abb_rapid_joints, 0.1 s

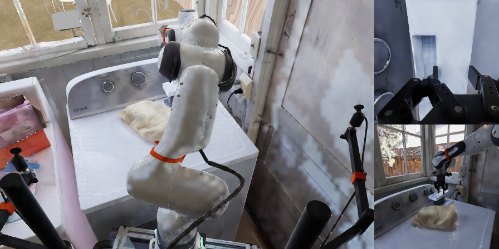R joints -7 45 22 -73 -17 112 -107, 725 98 113, -5 -1 -100, -85 -53 5, 52. Camera -377 -92 892, 72 13 -68, 17 -99 0
MoveAbsJ [-7.3,44.9,21.9,-72.6,-17.0,112.4,-107.4], vmax, fine, tool0;
g_MoveTo 52.2;

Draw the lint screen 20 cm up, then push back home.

MoveAbsJ [-7.4,47.2,21.2,-75.1,-17.7,117.0,-107.6], vmax, fine, tool0;
g_MoveTo 12.6;
